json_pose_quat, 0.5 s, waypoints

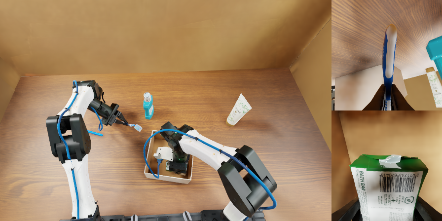R 207 -72 42, -17 2 -98, 96 -22 -17, 52. L 405 158 75, -23 -68 -70, 84 -50 21, 7. Camera 26 -2 854, 49 -3 -87, -5 -100 1
{"right": {"position": [0.207, -0.072, 0.042], "rotation": [0.062, -0.778, -0.622, 0.062], "gripper": 0.052}, "left": {"position": [0.405, 0.158, 0.075], "rotation": [0.273, 0.820, 0.420, -0.277], "gripper": 0.007}}

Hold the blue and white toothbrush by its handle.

{"right": {"position": [0.207, -0.069, 0.031], "rotation": [0.065, -0.775, -0.625, 0.065], "gripper": 0.040}, "left": {"gripper": 0.000}}
